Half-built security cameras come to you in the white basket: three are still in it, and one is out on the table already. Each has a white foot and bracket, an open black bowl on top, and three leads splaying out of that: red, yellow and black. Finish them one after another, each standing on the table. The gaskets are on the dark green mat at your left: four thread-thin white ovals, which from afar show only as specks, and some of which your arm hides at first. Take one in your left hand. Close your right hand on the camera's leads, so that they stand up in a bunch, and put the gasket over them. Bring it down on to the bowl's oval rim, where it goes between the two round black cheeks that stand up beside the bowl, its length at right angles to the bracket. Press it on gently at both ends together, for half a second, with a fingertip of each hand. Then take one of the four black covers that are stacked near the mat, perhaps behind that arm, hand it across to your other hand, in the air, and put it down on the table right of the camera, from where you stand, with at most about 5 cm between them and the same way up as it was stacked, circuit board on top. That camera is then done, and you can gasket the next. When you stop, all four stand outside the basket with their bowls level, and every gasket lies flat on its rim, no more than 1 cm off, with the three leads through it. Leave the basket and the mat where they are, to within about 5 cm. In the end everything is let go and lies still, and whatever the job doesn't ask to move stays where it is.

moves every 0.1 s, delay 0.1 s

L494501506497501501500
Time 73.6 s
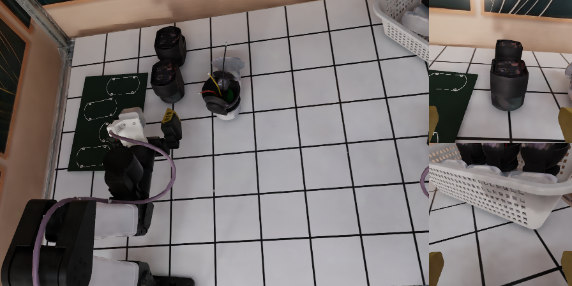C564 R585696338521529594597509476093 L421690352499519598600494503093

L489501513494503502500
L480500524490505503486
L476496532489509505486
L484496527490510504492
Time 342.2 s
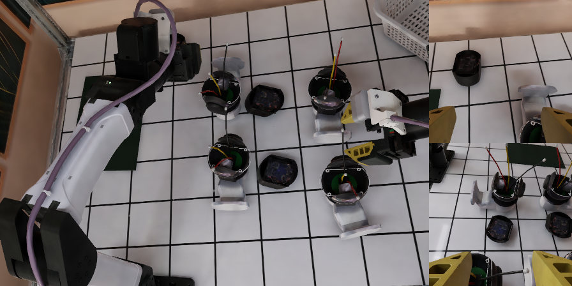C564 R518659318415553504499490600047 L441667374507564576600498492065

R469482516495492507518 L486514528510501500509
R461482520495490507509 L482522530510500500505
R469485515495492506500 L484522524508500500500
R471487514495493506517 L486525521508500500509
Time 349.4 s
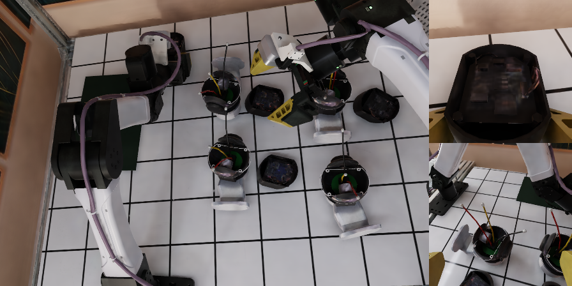C564 R486653336413543476473500596091 L425710403510550586599499488060

L517430451505524500490
L518439445502527501490
L520449441499528501490
L522455438498530501490
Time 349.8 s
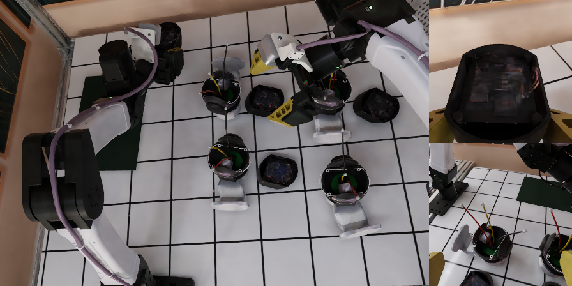C564 R486653336413543476473500596091 L429687392527544585595500470060

L522458435497530501490
L523460432497530501490
L523461431496531501490
L526461430496531501490
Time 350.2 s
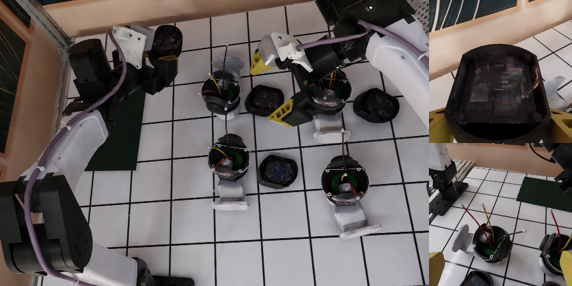C564 R486653336413543476473500596091 L434672376546546576585501447060

L528459431497531501490
L530461436498529500490
L530467439499527499490
L529475444499524499490
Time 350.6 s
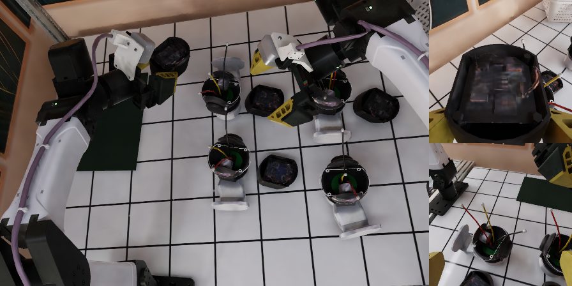C564 R486653336413543476473500596091 L440661361563549561569501428060

L532482445498523498490
L535483446499523498490
L538481446501523498490
L528482459502518497490
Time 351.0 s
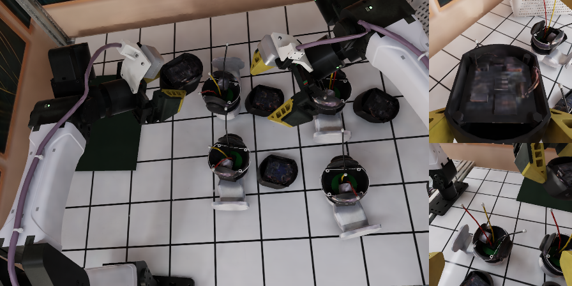C564 R486653336413543476473500596091 L448659349572552546555499416060

L526484462502516497490
L524486466502514497490
L525486465502514497490
L523485466502513497490
